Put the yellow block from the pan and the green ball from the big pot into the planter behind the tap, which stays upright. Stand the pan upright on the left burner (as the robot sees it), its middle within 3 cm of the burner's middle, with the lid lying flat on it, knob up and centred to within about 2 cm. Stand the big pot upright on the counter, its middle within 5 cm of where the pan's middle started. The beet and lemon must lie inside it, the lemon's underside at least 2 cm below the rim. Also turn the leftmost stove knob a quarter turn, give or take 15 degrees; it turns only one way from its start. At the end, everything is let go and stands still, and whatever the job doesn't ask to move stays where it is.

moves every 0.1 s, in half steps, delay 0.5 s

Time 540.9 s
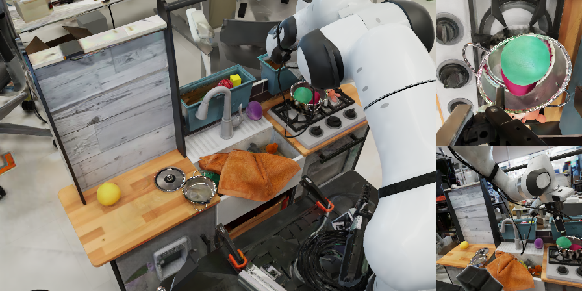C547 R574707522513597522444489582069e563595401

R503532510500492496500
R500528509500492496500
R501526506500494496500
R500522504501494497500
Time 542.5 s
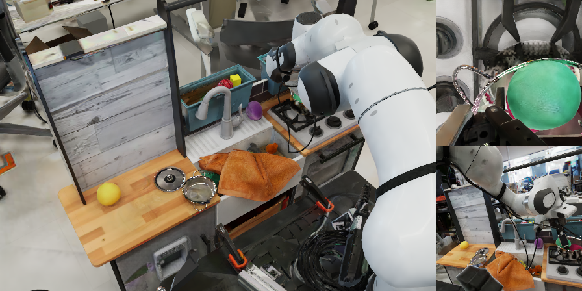C547 R576724523514597519439493579069e565611404

R500500504502498499460
R502500504500498500460
R501500502500500500460
R503500501500500500460
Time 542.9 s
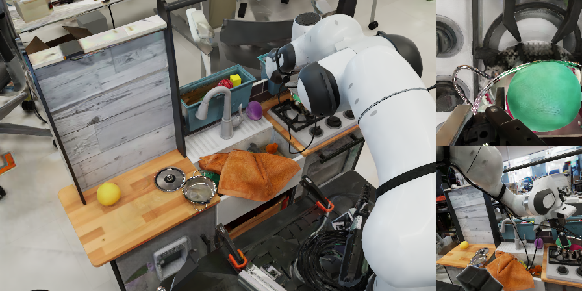C547 R576725523515597520438494578066e565611404

R502500499500500500460
hold
hold
hold
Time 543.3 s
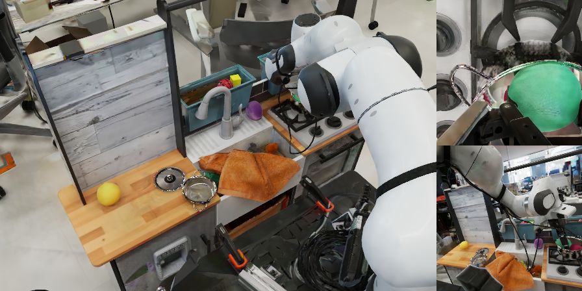C547 R576725524515597521437493578050e565612404

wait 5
R502488499
R504478498
R505456497
R509436496
R507416492
R506404486
R496398473495496498490
R483394461495488498490
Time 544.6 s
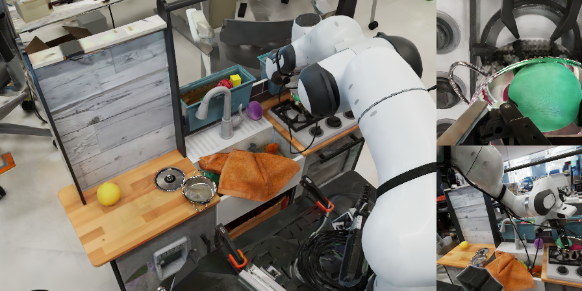C547 R576724525515597521437493577050e565611404

R462406445494474496490
R444418432493464495490
R433434426496456495490
R426444422497452495490
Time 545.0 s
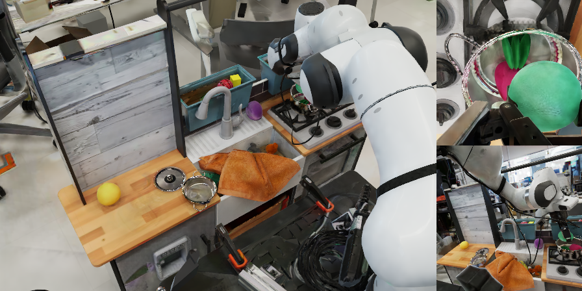C547 R577713528514596524436490576050e565604403

R427450424499450494490
R429452428500450496490
R428452435500450496490
R428454439502450495490
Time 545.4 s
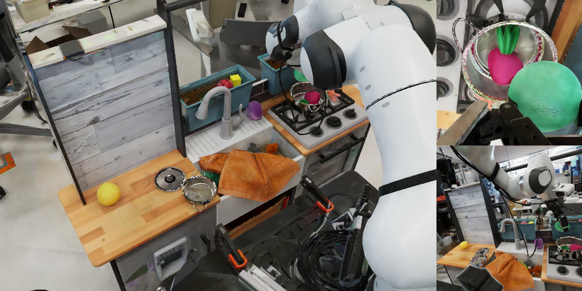C547 R570701525512596526424492565050e563592400

R427456447502448495490
R425460452503448496490
R423464460503448496490
R424466468504450498490
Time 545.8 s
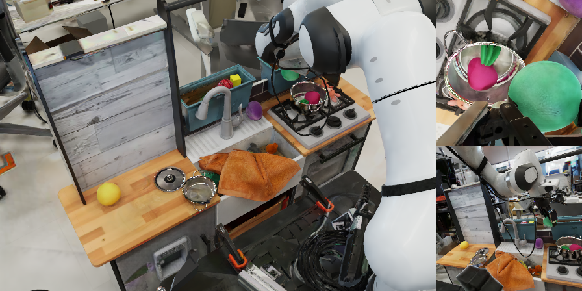C547 R558695519507595531410493542050e561581396

R424472477504452498490
R425476483504452498490
R424480490504454498490
R423484498505454497490
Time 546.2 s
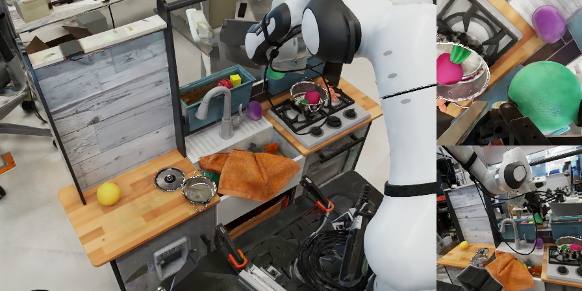C547 R544690515500594534401494515050e560575393

R423488506505456497490
R421492516506458499490
R419502517504460500490
R418510515503464501490
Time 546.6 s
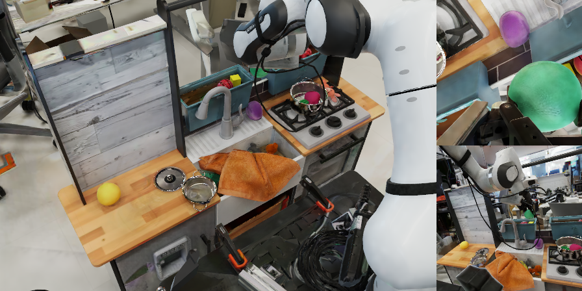C547 R530687514491593536401495489050e561574392

R419520506500470500490
R419524497499474498490
R421528483496480497490
R421532474496484497490
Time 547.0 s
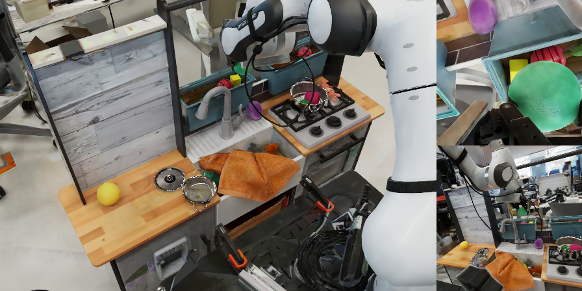C547 R516684514483591537406496466050e561575393

R420534468496488497490
R421534465496490495490
R430544472496494495490
R445550478496496495490
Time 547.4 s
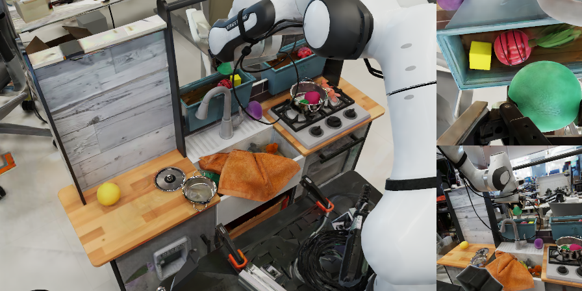C547 R503686514476590536412496452050e560579395

R463550487496500495490
R482552495496502495490
R495548503495504494490
R503544505495504494490
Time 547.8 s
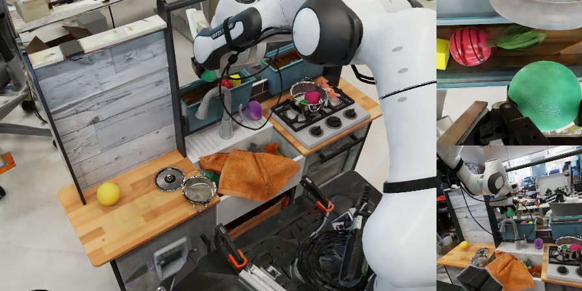C547 R488690508473591533417495445050e555583395

R505540506495506494490
R504532505495506494490
R504528500495504494490
R505526497495504494490
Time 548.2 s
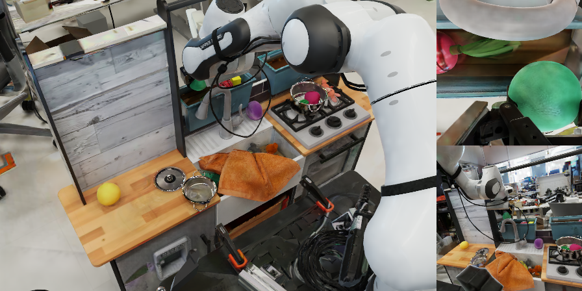C547 R484695506473591531418495443050e552587396

R508528494495504494490
R510528493495504494490
R508524494496504493490
R509518496496504493490
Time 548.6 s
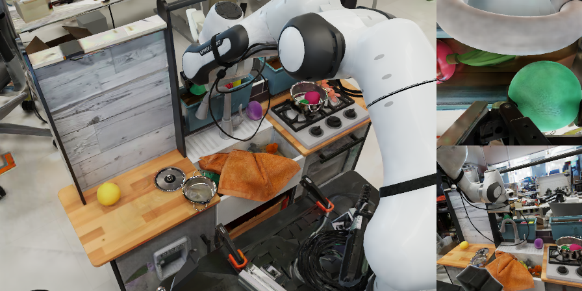C547 R484699507473591531418495444050e552590397

R507514496496504493490
R506510499497504495490
R506510499497506495519
R508510498497506495519
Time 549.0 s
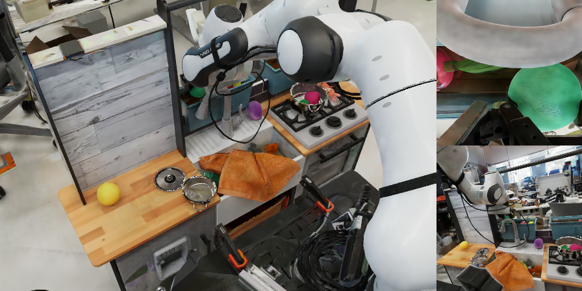C547 R484702507473592530418494444050e552591397

R505510497496506495519
R501508497496504497512
hold
hold
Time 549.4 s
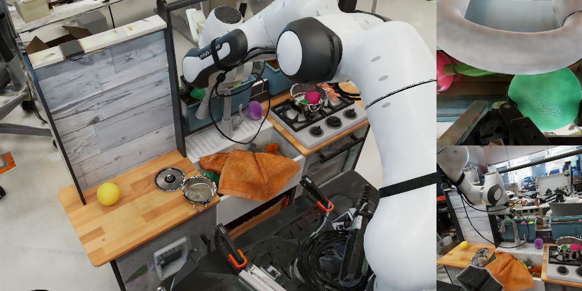C547 R485702507474592530418495443050e551592397

hold
hold
hold
hold
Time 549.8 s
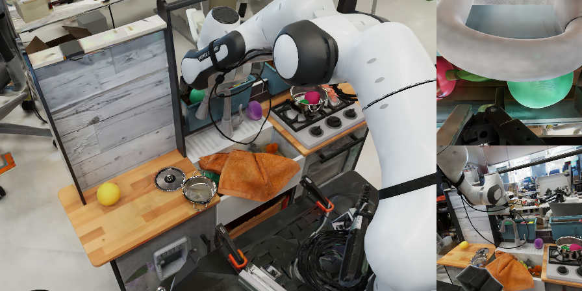C547 R485703506476593529417496445069e550592397

hold
hold
hold
hold
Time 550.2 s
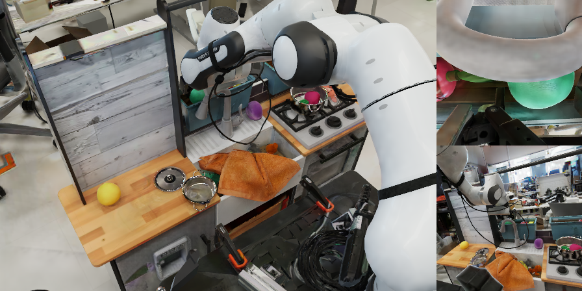C547 R485703507476593529416496445069e550591396

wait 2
R501472497
R503448496504500503500
R512414497
R524388495505500502500
R552394492
R573412491501500497500
R592440488497498495492
R600460487496496493492
R600480487496494493491
R600492487497494495500
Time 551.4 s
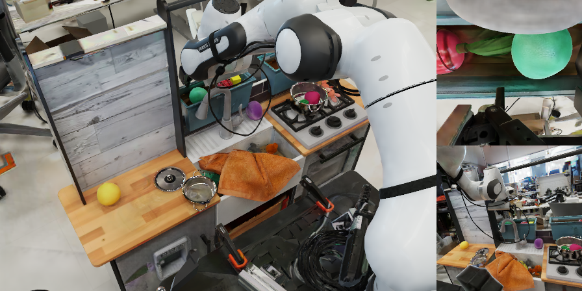C547 R486691510476591533416497446069e552587395

R597506484496492495494
R594514483496490497500
R590518483495490498494
R589520486495490498500
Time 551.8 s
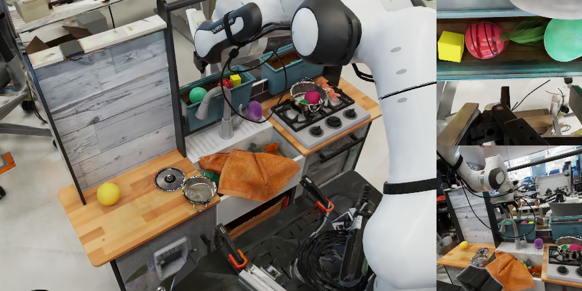C547 R500684513479592534415499448061e557579394

R585520487495490498493
R583522488495490498500
R581524489495488498494
R582528491493488499500
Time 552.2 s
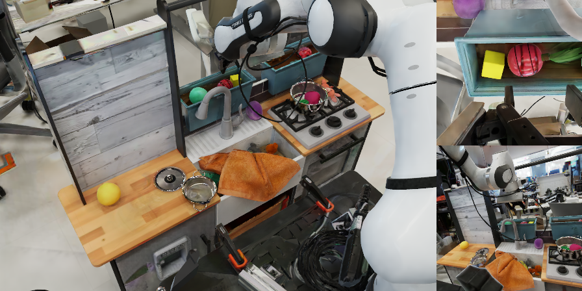C547 R515687514481593532415500447055e564578395

R581530494493488499493
R581532496493488499500
R579532502493488499494
R578532504492488497500
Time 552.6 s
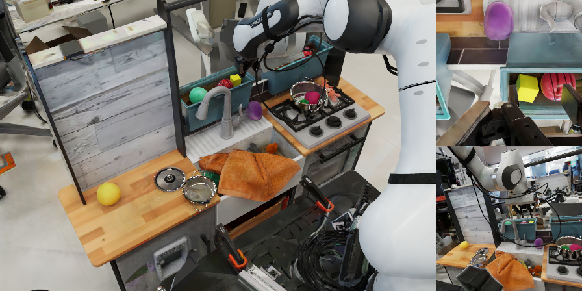C547 R531692514483594528416501445046e571578397

R578530509492488497494
R577530511493488499500
R553522512496488500500
R546520513497490499500
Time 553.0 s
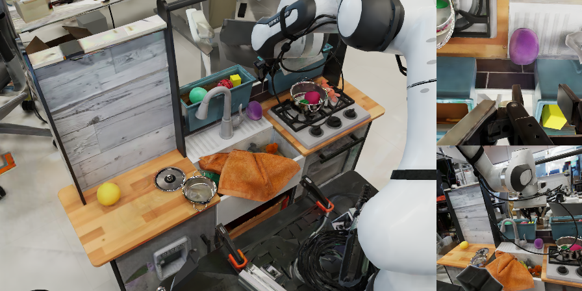C547 R543696513485596524418501443040e576579398

R539518512497490499500
R537518511497490499500
R531514509497490499500
R531512509497490499494
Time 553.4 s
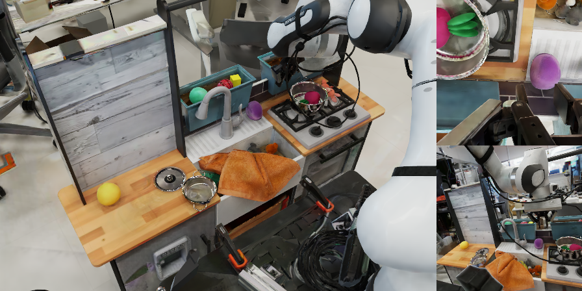C547 R556701514486597519420500441034e581582399

R527512509499492498494
R524510508500492500495
R521510507500492500500
R521508506499492498500
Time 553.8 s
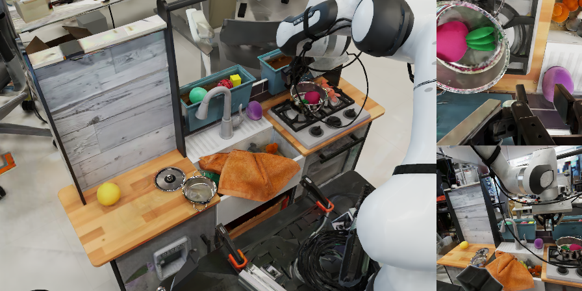C547 R562703514487598517421500439034e583585400

R521508506499492498500
R521506506501492497500
R519506506502492499500
R513504505502492499500
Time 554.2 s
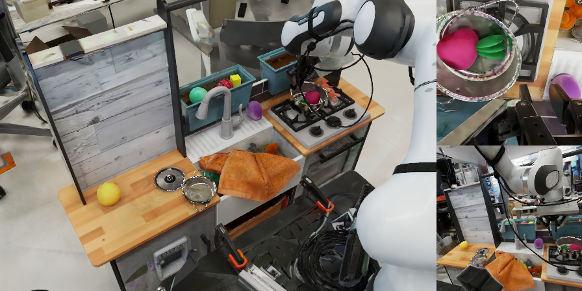C547 R566705515487598515421499438027e585587401

R509504505502492499500
R504502505500494500500
R502502504500494500500
R502500504502494499500
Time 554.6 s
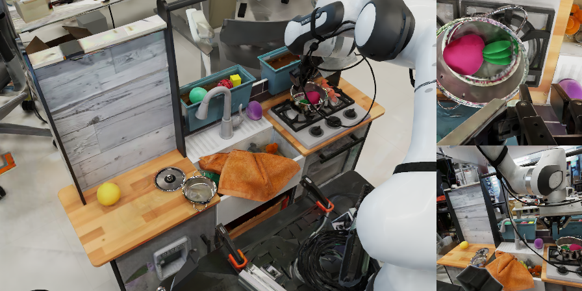C547 R568706515488598514422499438027e585588401

R500500504502494499500
hold
hold
hold
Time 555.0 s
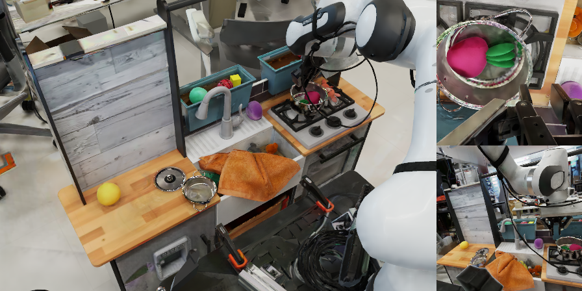C547 R569706515488598514422499437027e586589401

hold
hold
hold
R496522506
